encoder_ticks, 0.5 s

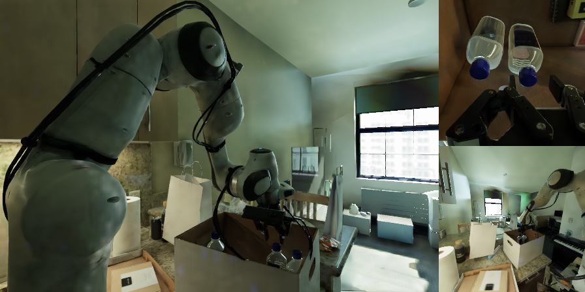R joints -8 24 4 -126 10 170 -17, 636 -48 210, 33 2 -94, -7 100 0, 51. Camera -111 -358 547, 80 60 0, 60 -80 -1
1961,2322,2094,612,2161,3987,1854,51

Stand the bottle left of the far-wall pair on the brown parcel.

1961,2391,2095,656,2159,4018,1852,52
